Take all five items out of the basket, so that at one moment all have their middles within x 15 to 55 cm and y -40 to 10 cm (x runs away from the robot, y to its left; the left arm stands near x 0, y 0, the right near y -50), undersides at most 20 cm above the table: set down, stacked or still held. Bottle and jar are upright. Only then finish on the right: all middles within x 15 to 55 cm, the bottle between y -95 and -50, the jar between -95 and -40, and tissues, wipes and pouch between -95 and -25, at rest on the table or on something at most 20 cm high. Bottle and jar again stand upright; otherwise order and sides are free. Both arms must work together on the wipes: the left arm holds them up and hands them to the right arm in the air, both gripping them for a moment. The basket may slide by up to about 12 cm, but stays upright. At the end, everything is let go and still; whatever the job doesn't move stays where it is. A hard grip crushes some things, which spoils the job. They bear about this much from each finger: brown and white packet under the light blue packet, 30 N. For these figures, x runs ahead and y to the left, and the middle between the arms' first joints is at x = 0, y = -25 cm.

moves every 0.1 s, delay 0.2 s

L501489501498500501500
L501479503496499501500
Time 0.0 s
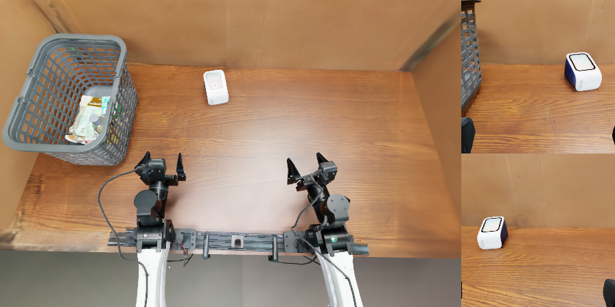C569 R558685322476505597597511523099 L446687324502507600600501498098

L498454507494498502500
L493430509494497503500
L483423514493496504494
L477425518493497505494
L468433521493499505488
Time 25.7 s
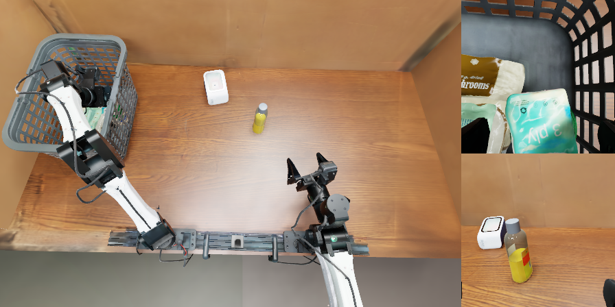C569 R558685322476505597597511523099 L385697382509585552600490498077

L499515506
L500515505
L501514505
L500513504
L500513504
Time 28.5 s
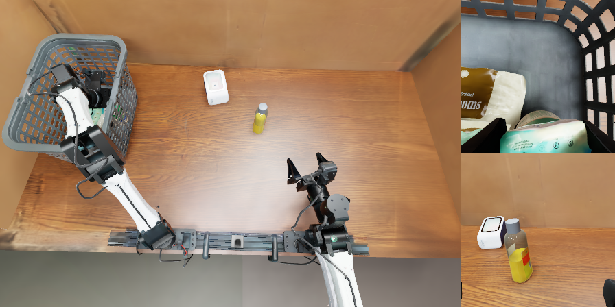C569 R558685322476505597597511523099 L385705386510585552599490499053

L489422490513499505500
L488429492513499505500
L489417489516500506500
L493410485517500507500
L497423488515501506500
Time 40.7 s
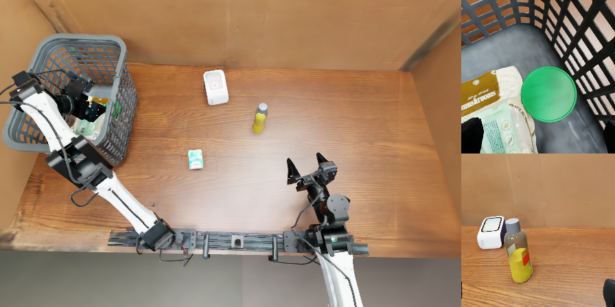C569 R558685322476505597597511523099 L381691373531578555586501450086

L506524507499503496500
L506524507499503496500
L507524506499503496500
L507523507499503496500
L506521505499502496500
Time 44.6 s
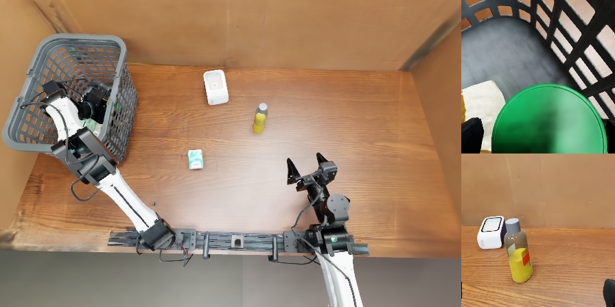C569 R558685322476505597597511523099 L387711380536576554583500444086

L503512498497498499500
L502511497497498499494
L502509498497498499494
L502509498497498499488
L501507498497499499488
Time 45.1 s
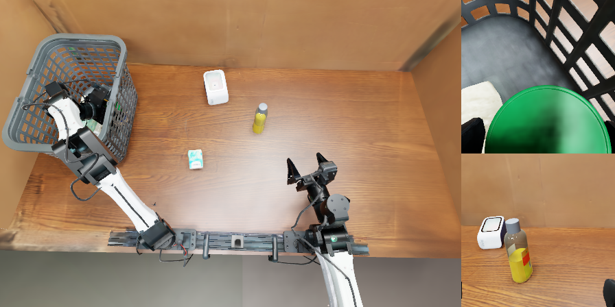C569 R558685322476505597597511523099 L387713380537576554583500444083

L501505499498499500488
L500503499499499500488
L500503499499500500488
L501503499499500500494
L500503499499500500494
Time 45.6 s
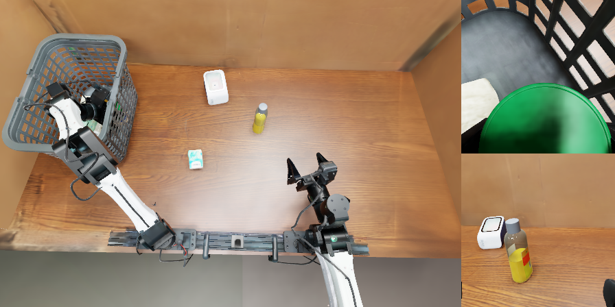C569 R558685322476505597597511523099 L388714380536577553584499445067

L500503499499500500494
L500503499499500500504
L500503499
L500503499
L500503499
L500503499
L500503499
L500503499
L500503499
L500503499
L501502499
L501502499
L500491498500500499500
L500480497501499499500
L497459493504498498500
L495438488507496497500
L492419488512494498500
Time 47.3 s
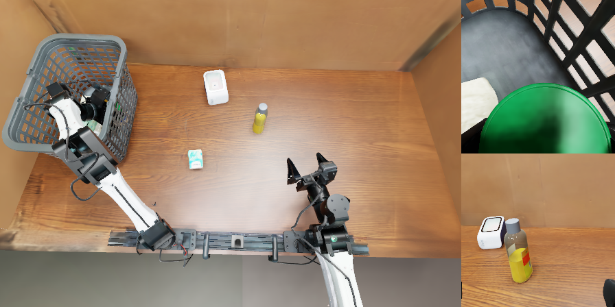C569 R558685322476505597597511523099 L388714379537577552584497445067

L488421496516495501500
L490428502517497503500
L495421500518497500500
L496411494519496498500
L495415495518496499500
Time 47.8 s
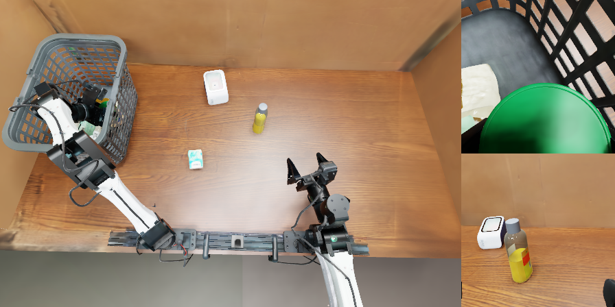C569 R558685322476505597597511523099 L387705374537577553586493450067

L494423501518497502500
L497417499519497501500
L500429499517498500500
L497413493520496500500
L498420495519497501500
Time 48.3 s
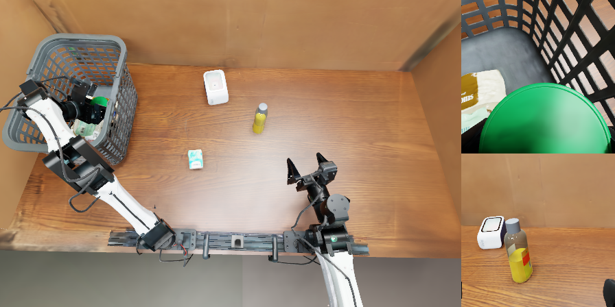C569 R558685322476505597597511523099 L385693371537572558589492454067

L499428497517499502500
L501420494518498501500
L502429495516498501500
L500413489519496501500
L502420491518497502500
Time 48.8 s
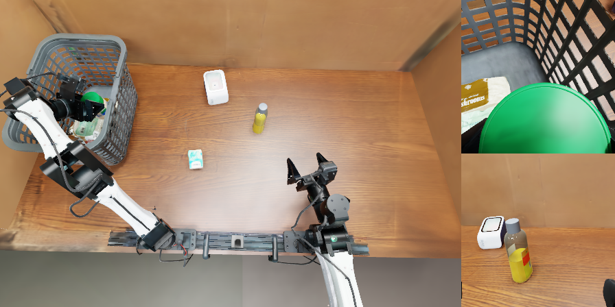C569 R558685322476505597597511523099 L384683368536568564590492458067

L503429494517499502500
L505420490518497501500
L505430492516498501500
L505414486519496501500
L507421488518497503500
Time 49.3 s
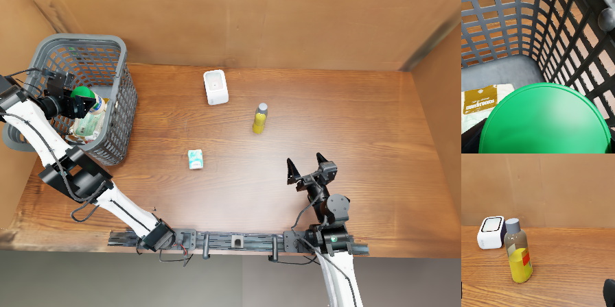C569 R558685322476505597597511523099 L382672366533563570593492463067

L509409484519496502500
L510421487517498502500
L513413483517495503500
L514427485515497503500
L517415481516494503500
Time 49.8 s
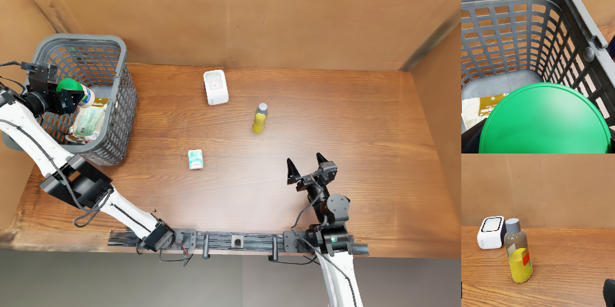C569 R558685322476505597597511523099 L381658363529557577595493470067

L516425484515496503500
L529424484511493506500
L528436487510495506500
L538433486507492509500
L545452491504493509500
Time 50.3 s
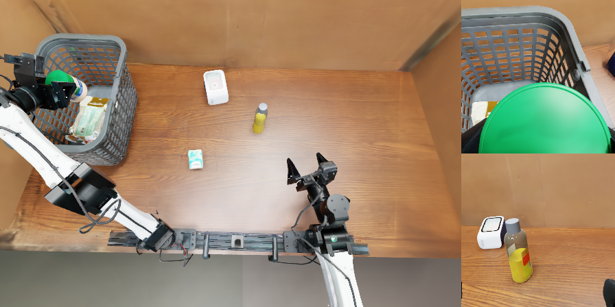C569 R558685322476505597597511523099 L383644360521554582598495479067

L550470495500494509500
L547482497498495508500
L541491498498495507500
L537495499499496507500
L536496498499496507500
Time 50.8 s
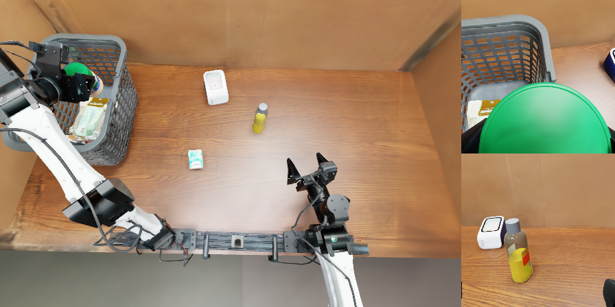C569 R558685322476505597597511523099 L399638359513559580599502483067

L536494498501498507500
L535493498502499506500
L534494498503499505500
L534494499503500505500
L534495500504500504500
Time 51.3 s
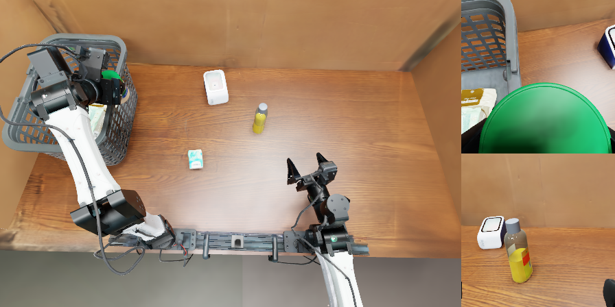C569 R558685322476505597597511523099 L416650362508569572598507482067

L533494500504500503500
L532495500505501502500
L532495501505501502500
L532494501505502502500
L533494502506502501500
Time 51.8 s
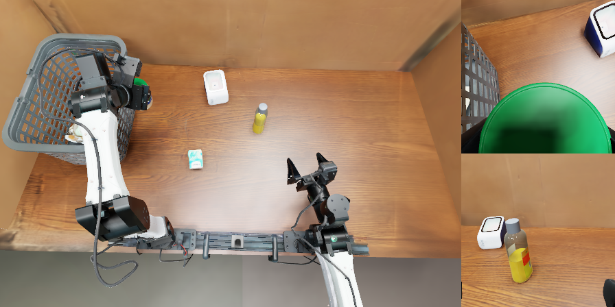C569 R558685322476505597597511523099 L431660364509574567597509477067

L532494503506502500500
L531494502506502499500
L531495503506502499500
L532496504506503499500
L531496505506503498500
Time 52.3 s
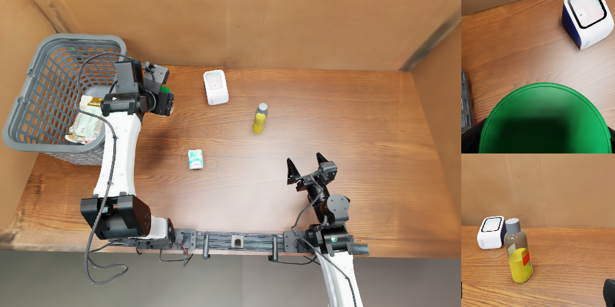C569 R558685322476505597597511523099 L446671365512577562595509471067

L531498506506503498500
L531501508505503497500
L531505508504503497500
L531508509503503497500
L532510509503503497500
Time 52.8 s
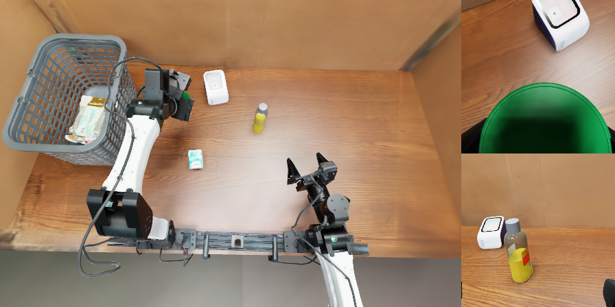C569 R558685322476505597597511523099 L459678366515578561593509465067

L532509510503503496500
L531510510503504496500
L531510510502504496500
L531510510502504496500
L532510510503504496500
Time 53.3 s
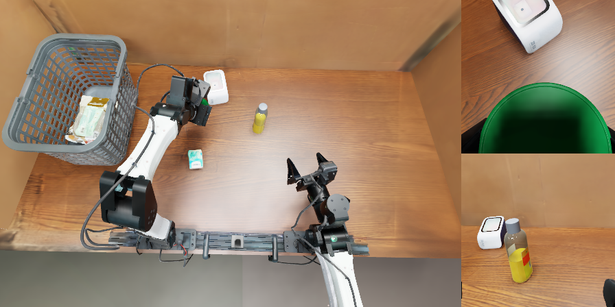C569 R558685322476505597597511523099 L474691368520579558590507458067

L532511511503504495500
L531511510503504495500
L530512510503504495500
L530513510503504495500
L530514511502504495500
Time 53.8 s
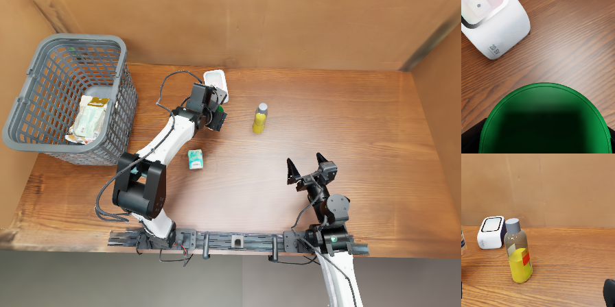C569 R558685322476505597597511523099 L486703369526580554587505451067

L527513510502503495500
L520504509503502495500
L516500509503502495500
L514497510504502495500
L514498510504502495500
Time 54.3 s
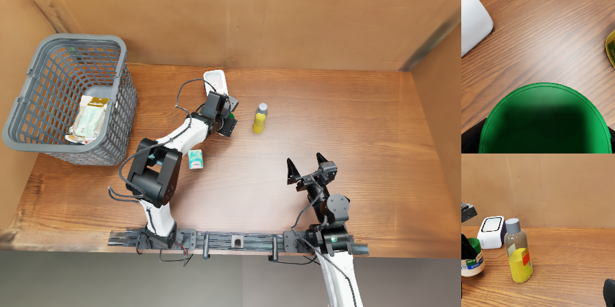C569 R558685322476505597597511523099 L495715370529581551585503447067

L514497508504502495500
L511493508504501496500
L509491508504501496500
L508493507503501496500
L508495506502501496500
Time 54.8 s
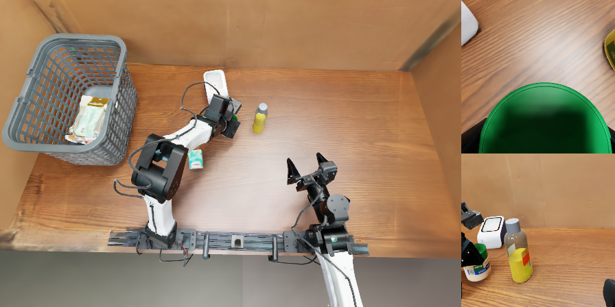C569 R558685322476505597597511523099 L499720371530580551584503446067

L508498505502501496500
L507500505501501496500
L506502503501501497500
L505502502500501497500
L504501501
